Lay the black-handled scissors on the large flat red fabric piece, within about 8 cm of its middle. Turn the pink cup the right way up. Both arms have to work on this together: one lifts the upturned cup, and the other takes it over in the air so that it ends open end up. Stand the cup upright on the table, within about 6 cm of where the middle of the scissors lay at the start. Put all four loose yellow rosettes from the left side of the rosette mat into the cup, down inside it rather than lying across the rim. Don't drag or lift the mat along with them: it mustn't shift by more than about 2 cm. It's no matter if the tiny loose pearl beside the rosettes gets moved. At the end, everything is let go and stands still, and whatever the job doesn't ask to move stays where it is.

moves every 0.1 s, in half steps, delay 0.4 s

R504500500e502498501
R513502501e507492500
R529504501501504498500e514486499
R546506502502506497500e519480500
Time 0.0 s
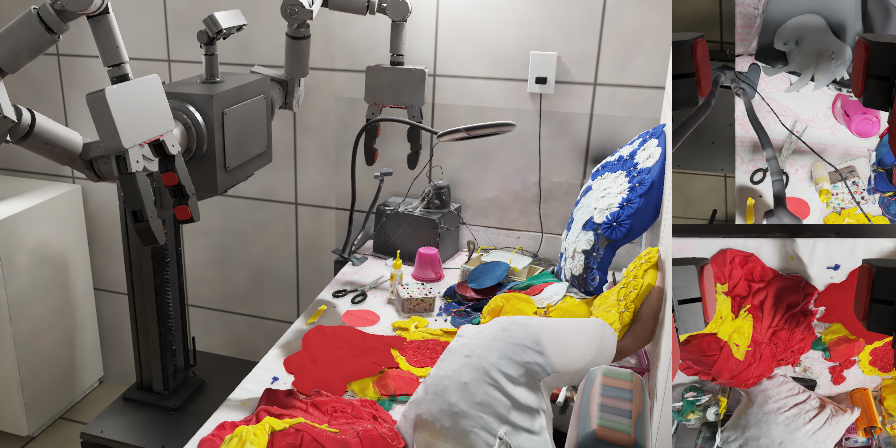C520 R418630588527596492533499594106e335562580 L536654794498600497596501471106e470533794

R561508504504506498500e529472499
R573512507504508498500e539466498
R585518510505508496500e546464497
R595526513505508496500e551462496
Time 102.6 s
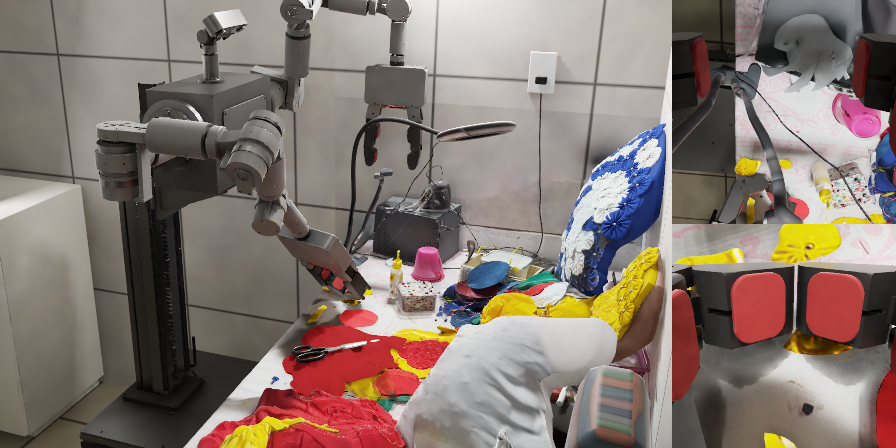C520 R503724714540579547577499436001e461588612 L536654794498600497596501471106e470533794

R503472499
R502470501
R500472500
R501486498
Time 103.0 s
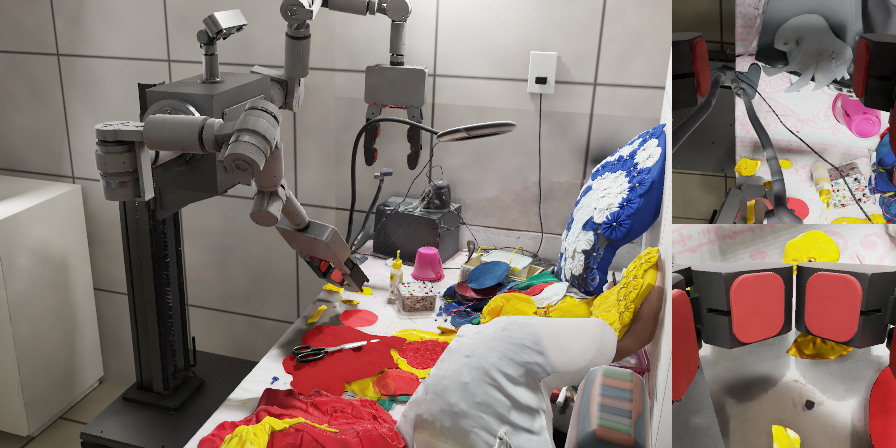C520 R503718714539579547577500436001e459583612 L536654794498600497596501471106e470533794

R503496499
R502498501501500498512
R500500500500500500512
R500500500500500500510
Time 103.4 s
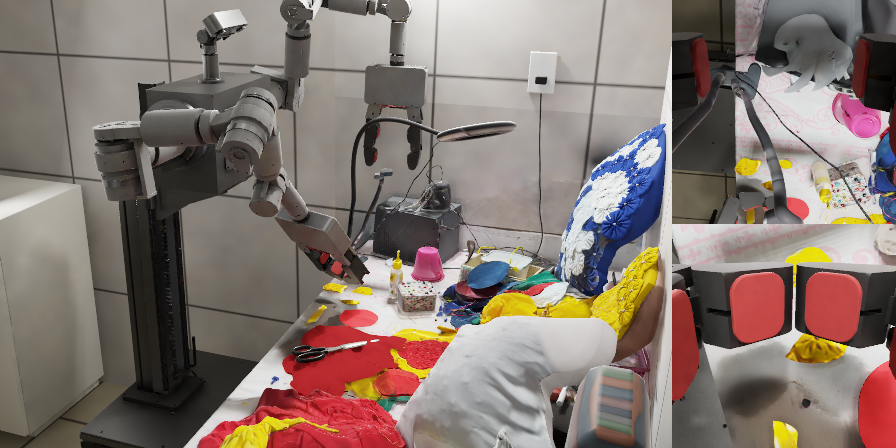C520 R503713714540579547577499436001e457577612 L536654794498600497596501471106e470533794

R500500500500500500506
R500500500500500500509
R500500500500500500509
R500500500500500500506
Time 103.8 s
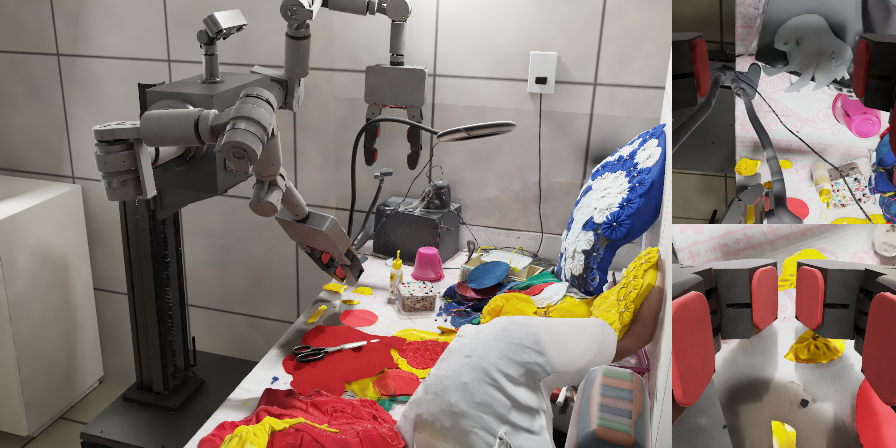C520 R503713714540579547577500436011e457577611 L536654794498600497596501471106e470533794

hold
hold
hold
hold
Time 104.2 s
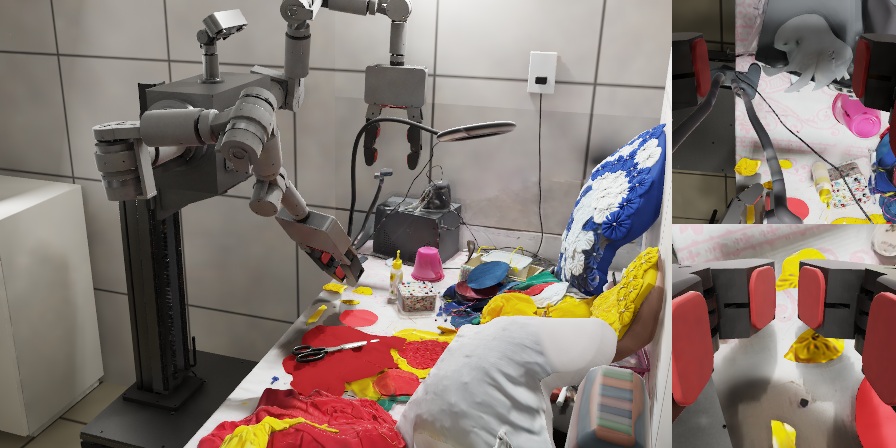C520 R503713714540579547577500436017e457577611 L536654794498600497596501471106e470533794

hold
hold
R500500500500500500508
R500500500500500500509
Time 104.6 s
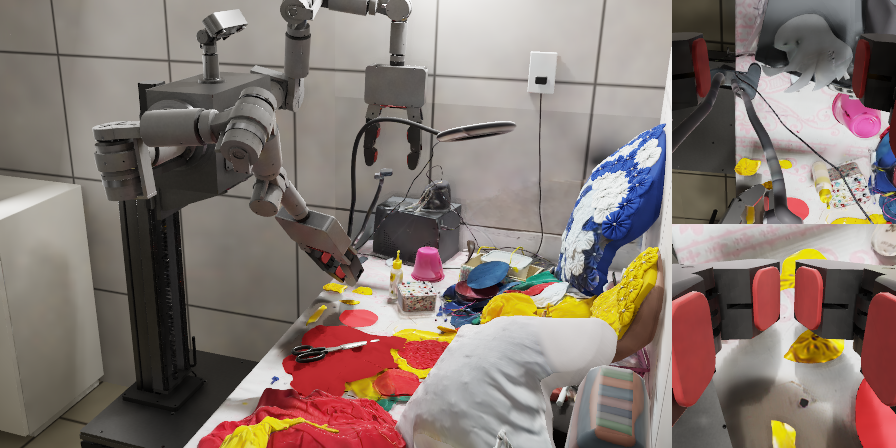C520 R503713714540579547577500436010e457577611 L536654794498600497596501471106e470533794

R500500500500500500509
R500500500500500500509
R500500500500500500495
R500500500500500500493
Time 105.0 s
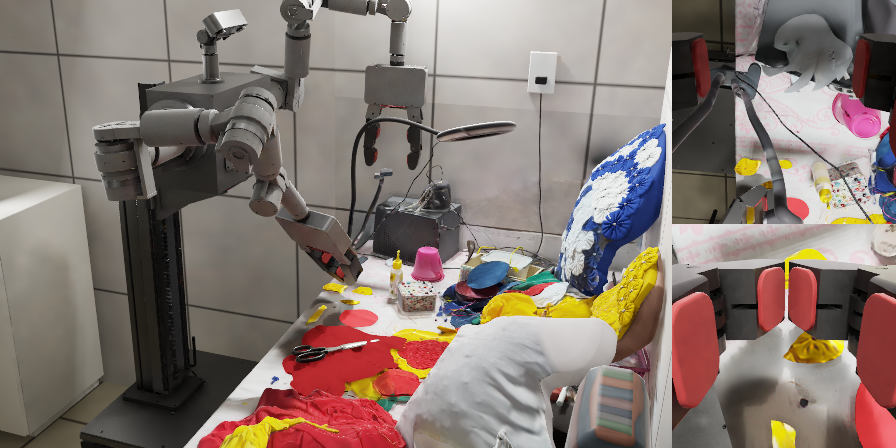C520 R503713714540579547577500436006e457577611 L536654794498600497596501471106e470533794

R500500500500500500496
hold
hold
R500500500500500500507
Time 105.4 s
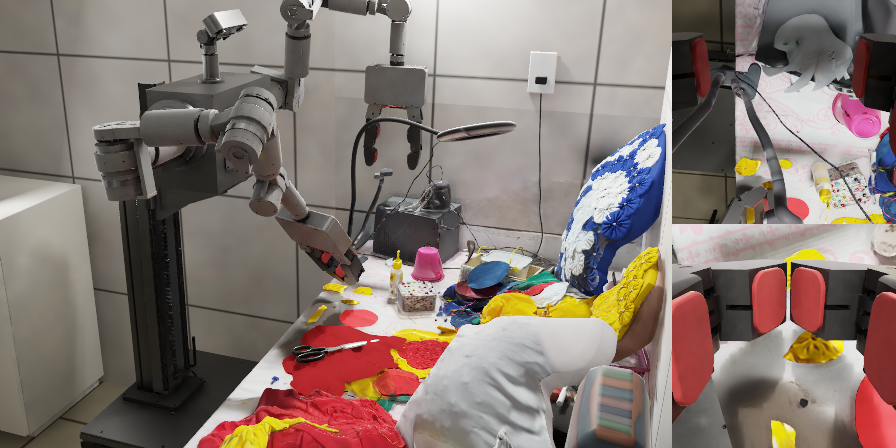C520 R503713714540579547577500436002e457577611 L536654794498600497596501471106e470533794

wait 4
R510496499503498499500e500504488
R536488491505498499500e496510465
R564482471508498498500e491516441
R584484438508500498500e484520422
R589496399e477522411
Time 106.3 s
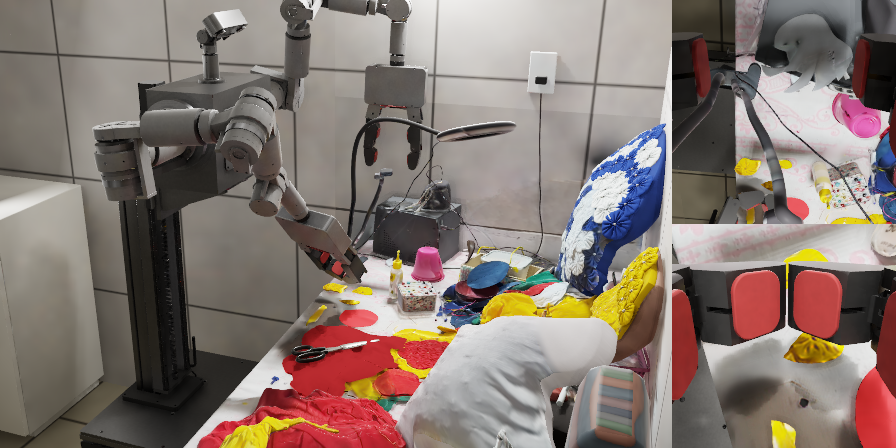C520 R504713714540579547577500436002e457577610 L536654794498600497596501471106e470533794

R580512368497500501500e469524411
R559526351493500500500e469522420
R538528364493504503500e471518436
R518522408495502504500e480512460
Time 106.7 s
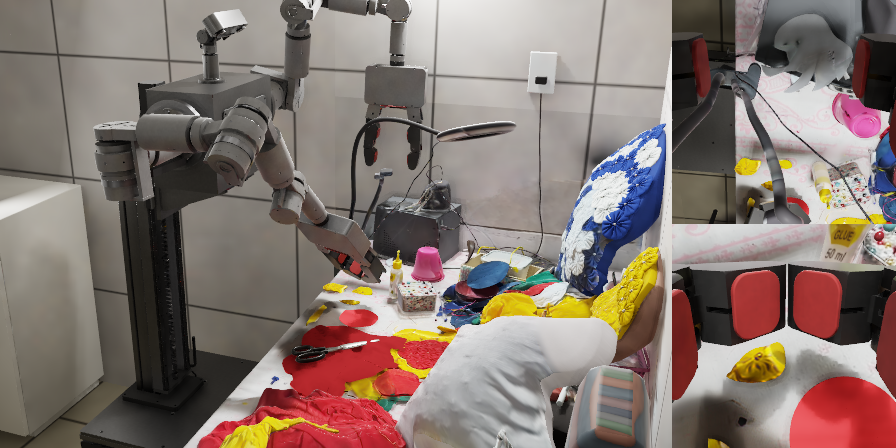C520 R518709705540575552578502437002e455580598 L536654794498600497596501471106e470533794

R505510461e491508483
R498502496
hold
hold
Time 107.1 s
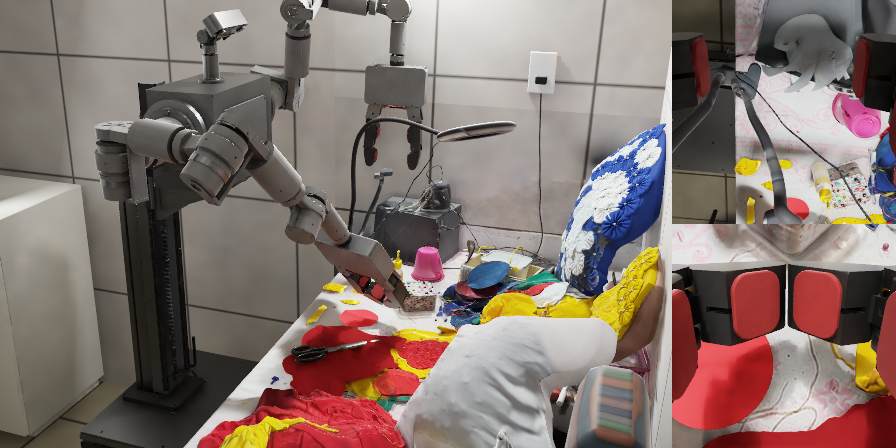C520 R530714677540578548577500436002e449584584 L536654794498600497596501471106e470533794

hold
hold
R510498499e502500504
R533492496499498497500e505510503
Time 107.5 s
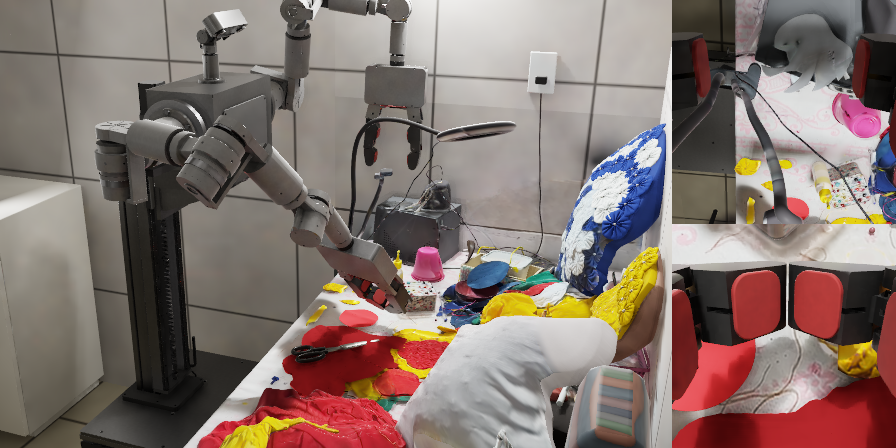C520 R530714674540578548577500436002e448585582 L536654794498600497596501471106e470533794

R561486488501494494500e508526498
R581486474501494494500e509540496
R585492456e509548496
R579502435e509552496
R562512421499502502500e508552495
R542520418497504505500e505546496
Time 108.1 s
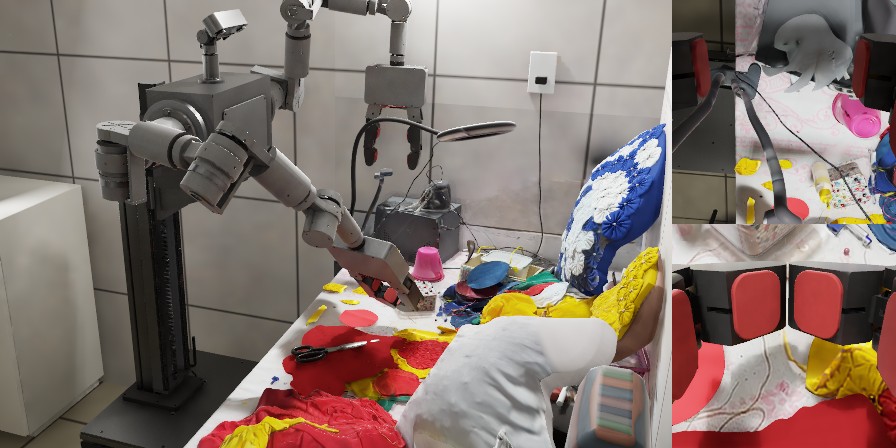C520 R542712671541577549579497438002e450590582 L536654794498600497596501471106e470533794

R523524427499504506500e503538499
R508518456501502505500e501524498
R500508484e500510500
hold
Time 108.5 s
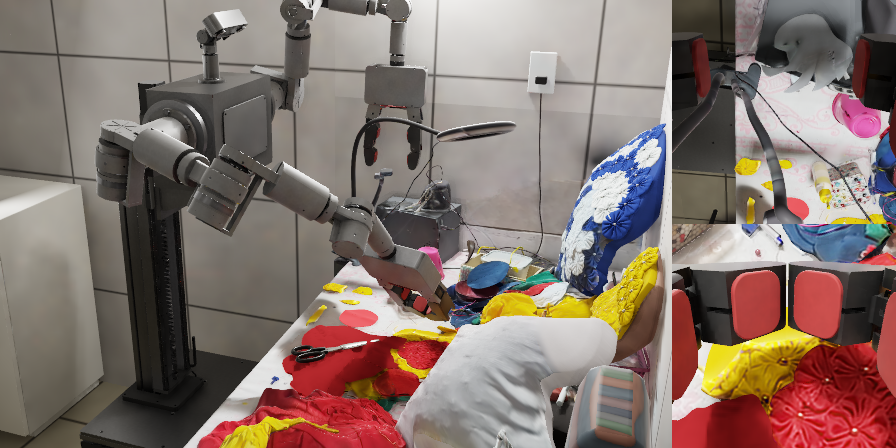C520 R555712658541577548578497437002e451598581 L536654794498600497596501471106e470533794

hold
hold
hold
R505502510
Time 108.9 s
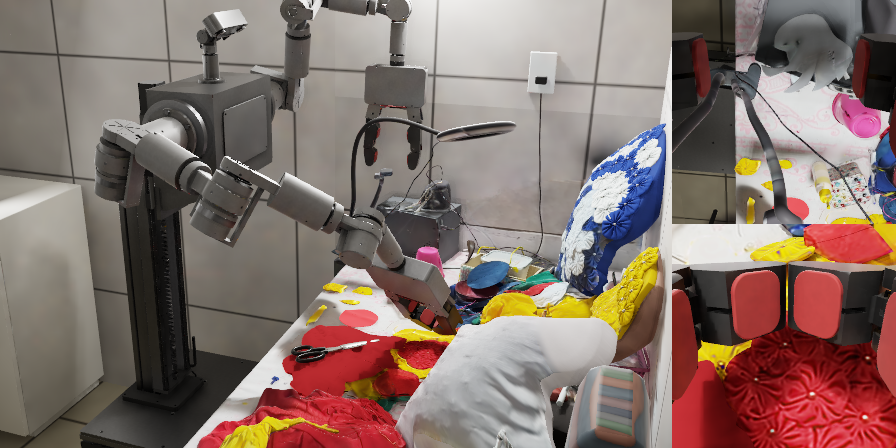C520 R557715650540578548577500436002e451603581 L536654794498600497596501471106e470533794

R513502522
R514502527
R512504526500498500500e519492535
R508502521e516488531
R509500520
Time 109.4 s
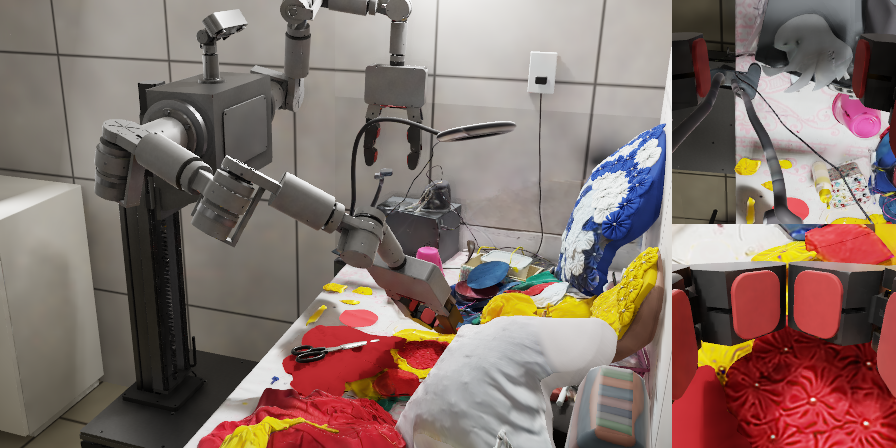C520 R558715651540578548577499436002e452603582 L536654794498600497596501471106e470533794

R512500519
R509502520500498500500
R509502520
R507504516
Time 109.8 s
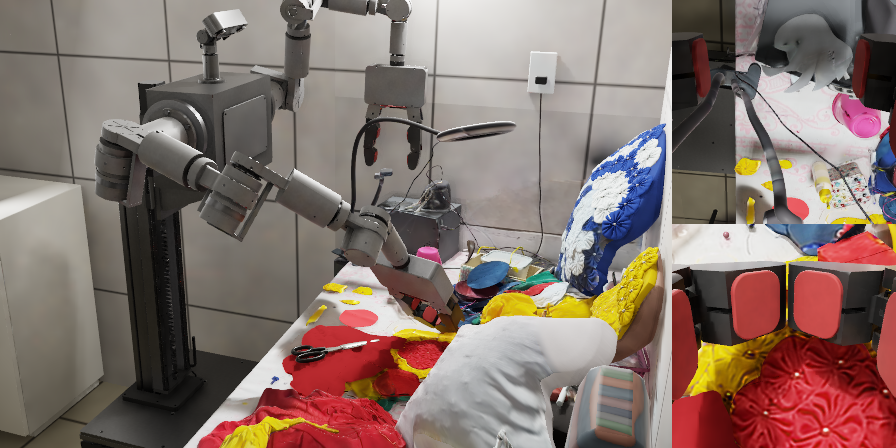C520 R560717656539579548578500437002e455602588 L536654794498600497596501471106e470533794

R507502516
R506502513500498500500e510498522
R504502512e509498524
R505502510
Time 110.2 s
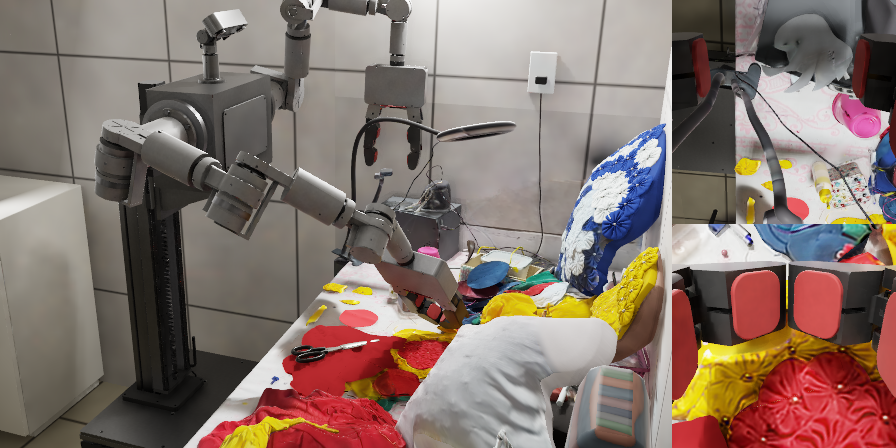C520 R562717660539579548578499438002e457603592 L536654794498600497596501471106e470533794

R506504509
R505504508
R501504505
R501504505
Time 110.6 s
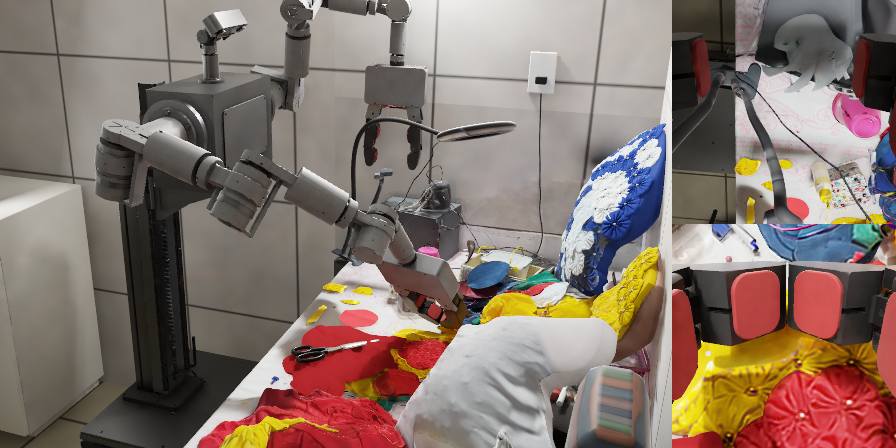C520 R563718662538579549579500438002e459603595 L536654794498600497596501471106e470533794

R502506504
R501506503
R502506501
R501504503
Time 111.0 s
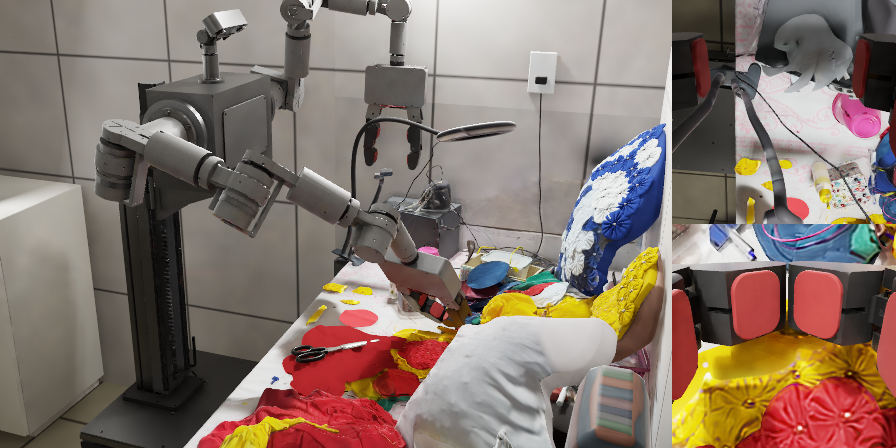C520 R564718663539578549579499438002e459604597 L536654794498600497596501471106e470533794

R500504500
R500504500
R502504501
R502504501
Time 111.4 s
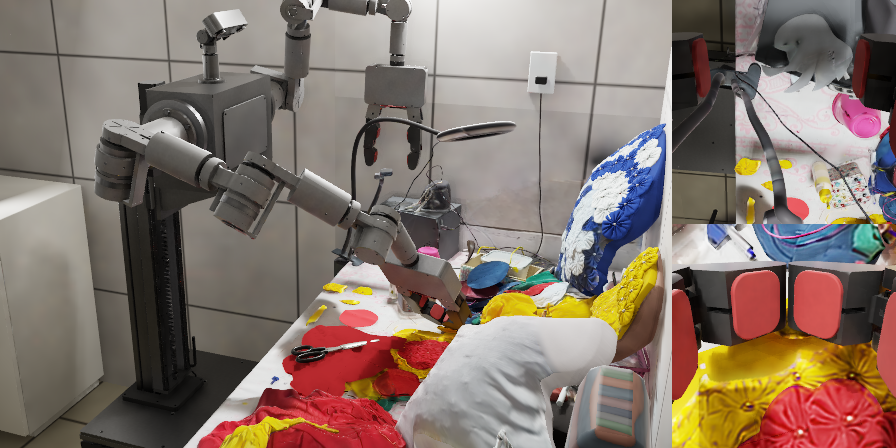C520 R564719664539579548579499438002e460605598 L536654794498600497596501471106e470533794

R499504502
R499504502
R500506500
R500506500
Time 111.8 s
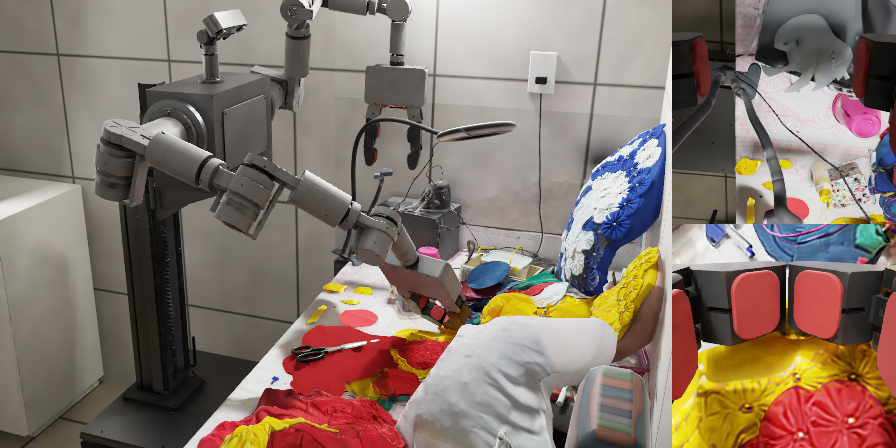C520 R565720664539579548579499438002e460606598 L536654794498600497596501471106e470533794

R502504501
R502504501
hold
hold
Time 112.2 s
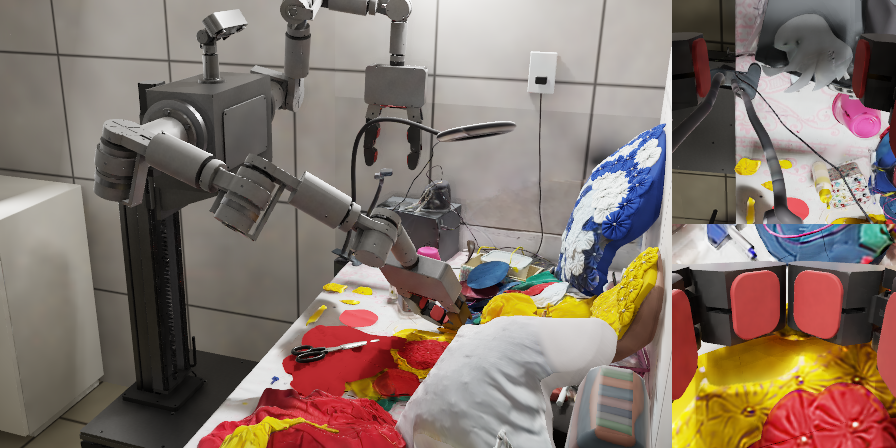C520 R565720664539578549579500438002e460606599 L536654794498600497596501471106e470533794

hold
hold
R500502500
R499504502
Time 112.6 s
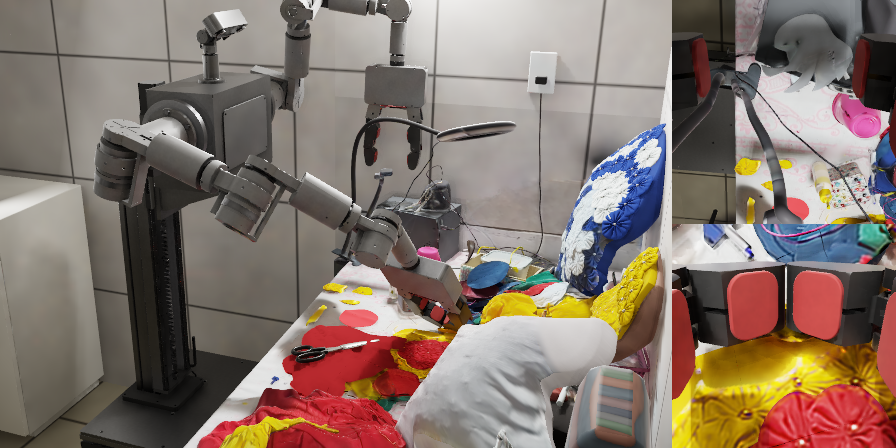C520 R565721664539578549579499438001e460607599 L536654794498600497596501471106e470533794

R500504500
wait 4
R498502499
R498504499
hold
hold
hold
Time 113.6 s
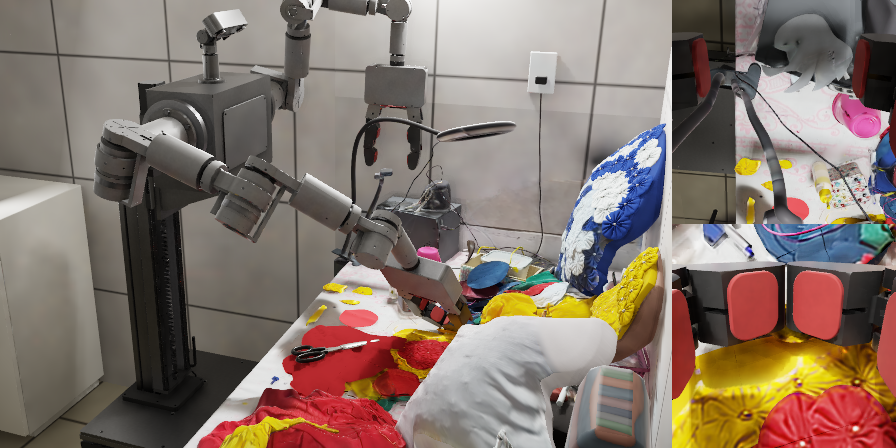C520 R565721665539578549579499438001e460608599 L536654794498600497596501471106e470533794

hold
R500504500
R500506500
hold
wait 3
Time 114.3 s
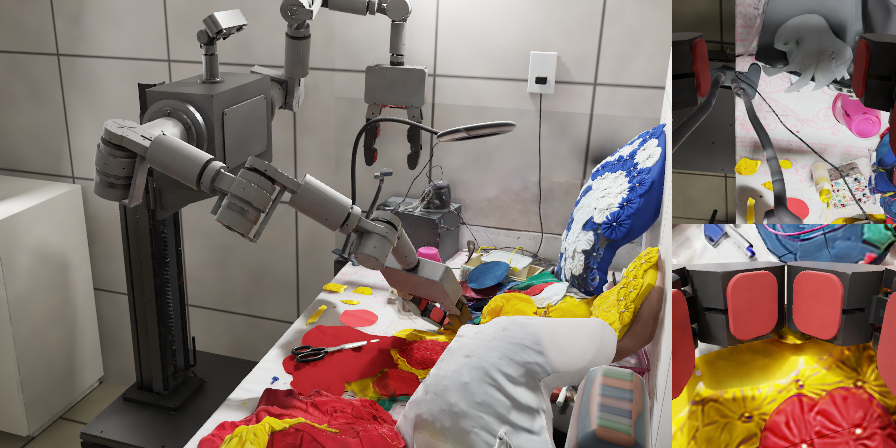C520 R565722665539578549579499438001e460608599 L536654794498600497596501471106e470533794

hold
R500504500
hold
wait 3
R500504500
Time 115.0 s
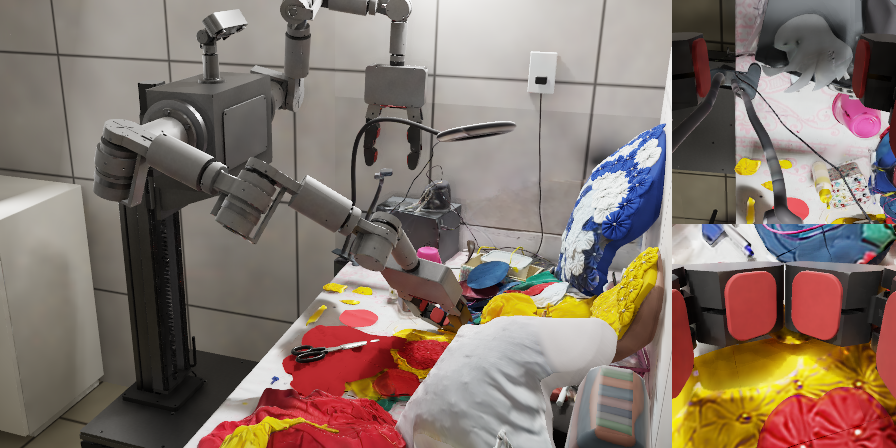C520 R565722665539578549579499438001e460608600 L536654794498600497596501471106e470533794

R499506502
R497504501
R498502499500500500507
hold
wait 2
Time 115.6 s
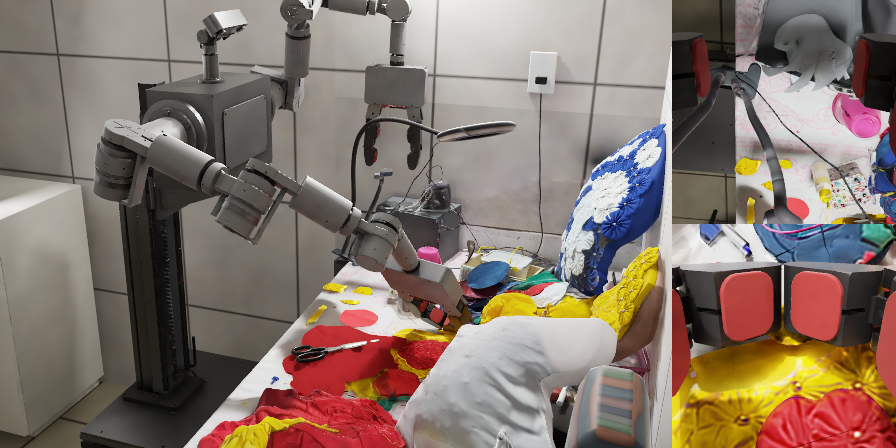C520 R566723665539578549579499438001e460609600 L536654794498600497596501471106e470533794

R490500505
R482500510
R478500513
R479500511
R487500506
R490502505
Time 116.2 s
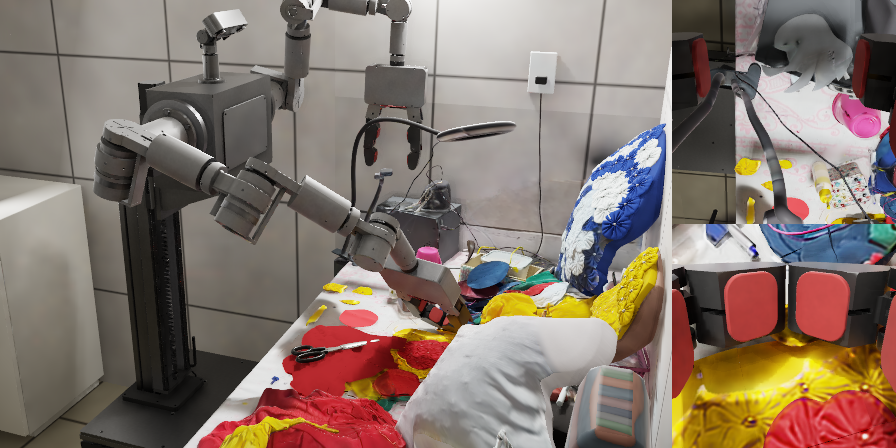C520 R564723666539578549579499439001e460608599 L536654794498600497596501471106e470533794

R488502509499502502500
R487500511
R489500510
R490500508500502500500
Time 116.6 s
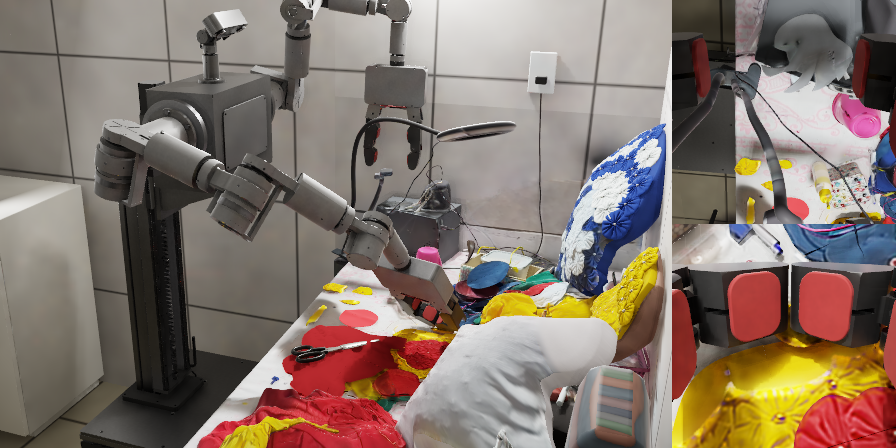C520 R561723668539578549579499439001e459605596 L536654794498600497596501471106e470533794

R490502508
R491502506
R491500506
R491500506
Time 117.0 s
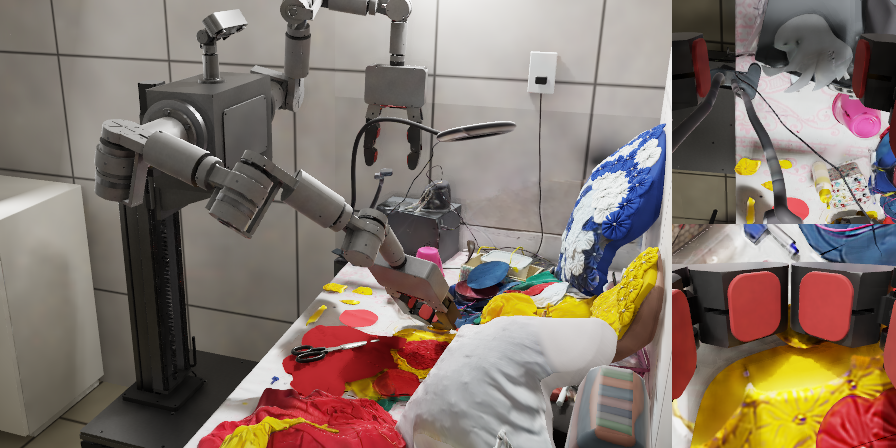C520 R558723671539578548578499438001e458603595 L536654794498600497596501471106e470533794

R492502505
R495500504
R495500504500502500500
R495500504
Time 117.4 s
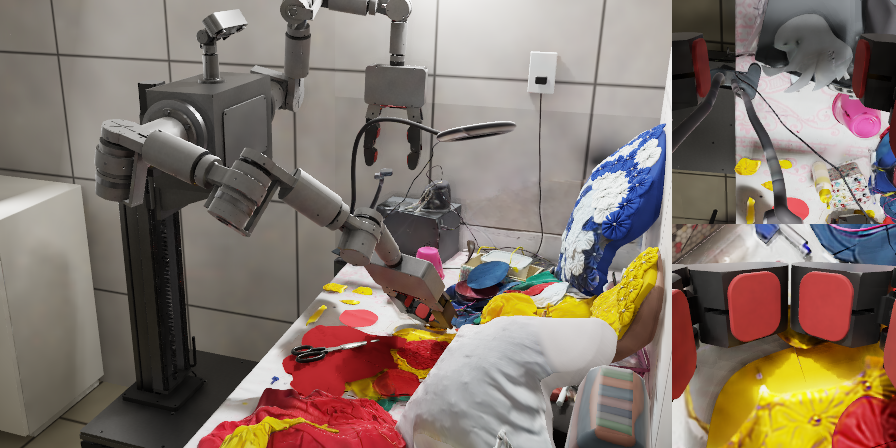C520 R556723672539578548578499437001e458602594 L536654794498600497596501471106e470533794

R495500504
R495500504
R496500502
R498500503
